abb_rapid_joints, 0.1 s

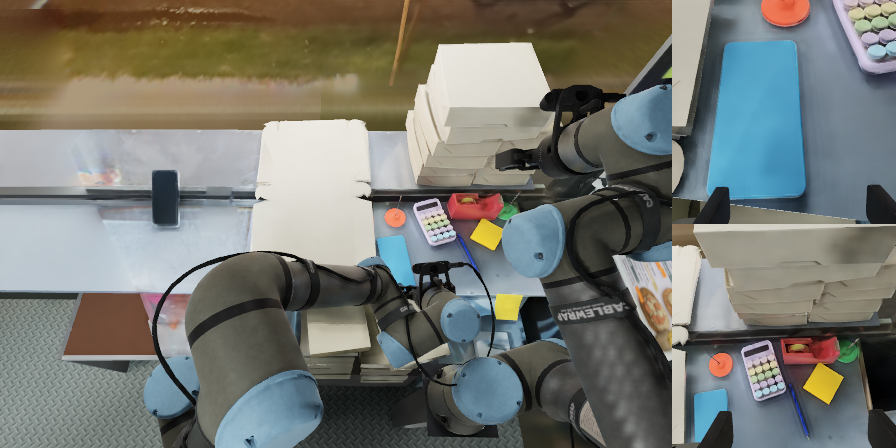R joints -74 -53 -111 -78 82 15, 372 -375 440, 51 -1 -86, -2 -100 0, 88. L joints -153 -117 -112 -29 122 -67, 276 -222 56, 57 8 -82, 12 -99 -1, 88. Camera -84 -30 1004, 50 3 -87, 1 -100 -2
T_ROB_R: MoveAbsJ [-73.8,-53.5,-110.9,-77.7,82.4,15.0], vmax, fine, tool0;
T_ROB_R: g_MoveTo 87.6;
T_ROB_L: MoveAbsJ [-153.3,-117.4,-112.0,-29.0,121.9,-67.4], vmax, fine, tool0;
T_ROB_L: g_MoveTo 87.6;

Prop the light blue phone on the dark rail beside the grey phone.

T_ROB_L: MoveAbsJ [-152.4,-114.6,-116.4,-26.7,121.7,-66.4], vmax, fine, tool0;
